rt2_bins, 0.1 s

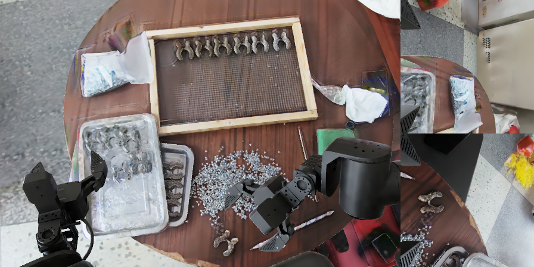R 194 -66 75, -18 53 -83, 95 32 0, 108. L 481 237 139, 81 -10 -58, -14 -99 -2, 108. Camera 165 46 1031, 27 -11 -96, -37 -93 0

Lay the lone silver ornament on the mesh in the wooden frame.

0 128 128 128 128 128 128 10 128 128 128 128 128 128 0
